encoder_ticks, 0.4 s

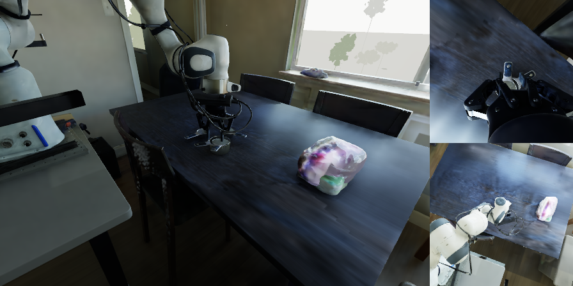R joints -38 38 8 -113 -22 147 -47, 506 -312 93, -10 -10 -99, -56 83 -2, 50. Camera 51 -855 482, 55 66 -50, 77 -64 -1
1621,2481,2134,765,1793,3719,1518,50

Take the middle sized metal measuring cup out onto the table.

1621,2489,2135,778,1793,3709,1514,50
